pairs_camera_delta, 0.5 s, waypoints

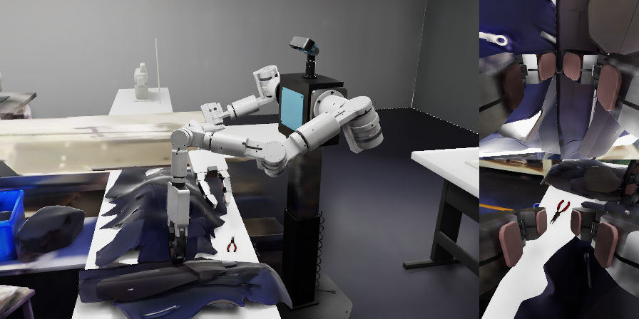R -78 184 1743, 29 77 -56, -94 11 -33, 46. L -227 368 1512, -5 99 16, 35 17 -92, 14. Camera 879, 0 -94 -34

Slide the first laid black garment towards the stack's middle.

R: position x=-1 y=-1 z=-1 rotation rx=-1.1 ry=+0.7 rz=+0.1 grip=-1 | L: position x=+2 y=-8 z=-3 rotation rx=+0.2 ry=-0.2 rz=+0.0 grip=-1
